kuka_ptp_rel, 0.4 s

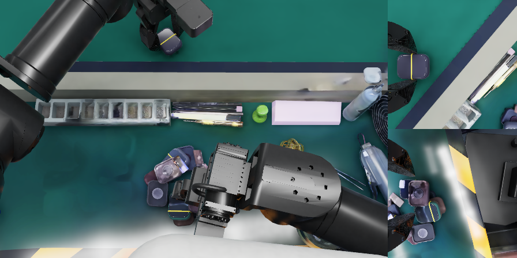R joints -51 -20 84 -109 41 -11 89, 248 67 64, -2 10 -100, -12 99 10, 63. L joints -48 27 -34 -60 -44 -17 -93, 539 250 74, -4 -7 -100, -86 51 0, 44. Camera 141 47 864, 28 10 -95, 34 -94 0

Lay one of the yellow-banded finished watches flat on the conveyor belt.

R: PTP_REL {A1 -0.22, A2 -0.22, A3 0.35, A4 0.07, A5 -0.02, A6 0.06, A7 -0.34}
R: GRIP(64.8)
L: PTP_REL {A1 -0.06, A2 0.06, A3 -0.15, A4 0.00, A5 0.11, A6 0.06, A7 0.04}
L: GRIP(33.4)
